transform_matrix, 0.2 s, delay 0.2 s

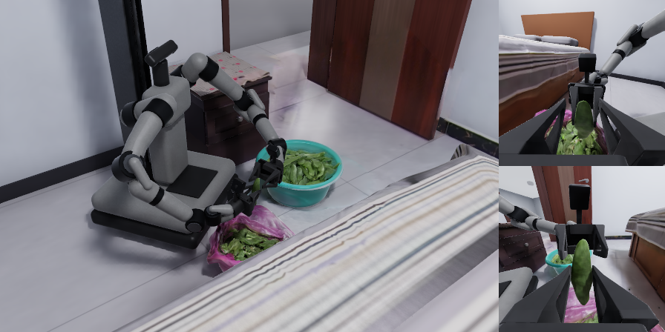R 410 -159 347, 35 93 8, 94 -34 -9, 33. L 418 -154 381, -25 -97 1, -96 25 9, 54. Camera 827 -1398 1346, -27 78 -56, 94 33 0
right matrix: 0.053 0.936 0.348 0.410 -0.109 -0.341 0.934 -0.159 0.993 -0.088 0.084 0.347; gripper: 0.033
left matrix: 0.091 -0.964 -0.251 0.418 -0.011 0.251 -0.968 -0.154 0.996 0.091 0.012 0.381; gripper: 0.054

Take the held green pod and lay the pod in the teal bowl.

right matrix: 0.052 0.936 0.347 0.410 -0.108 -0.340 0.934 -0.159 0.993 -0.086 0.083 0.347; gripper: 0.030
left matrix: 0.091 -0.963 -0.254 0.416 -0.021 0.253 -0.967 -0.155 0.996 0.094 0.003 0.376; gripper: 0.047
